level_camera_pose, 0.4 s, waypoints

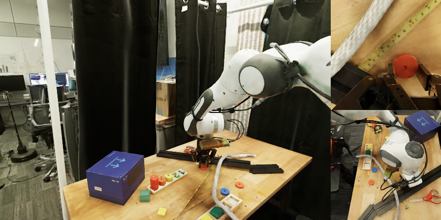R 185 522 861, -1 100 0, -97 -1 -24, 35. Camera 537, -1 24 97, 100 2 0
R546630465499600500403499476035

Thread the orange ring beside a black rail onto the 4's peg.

R545614463499600500406499466025
